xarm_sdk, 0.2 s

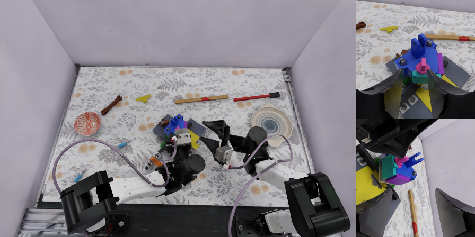R 317 -75 174, 20 98 -5, 54 -7 84, 65. L 312 30 158, 97 21 -10, 21 -98 0, 35. Camera -5 10 909, 46 2 -89, 2 -100 0
right.set_servo_cartesian([317.0, -75.2, 174.2, 93.4, -33.0, 166.4])
right.set_gripper_position(595)
left.set_servo_cartesian([311.9, 30.0, 158.5, 177.7, -84.2, 14.5])
left.set_gripper_position(321)

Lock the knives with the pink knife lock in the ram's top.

right.set_servo_cartesian([330.1, -63.9, 175.9, 101.3, -31.0, 159.8])
right.set_gripper_position(587)
left.set_servo_cartesian([323.3, 51.2, 152.8, 196.2, -81.0, -3.7])
left.set_gripper_position(332)
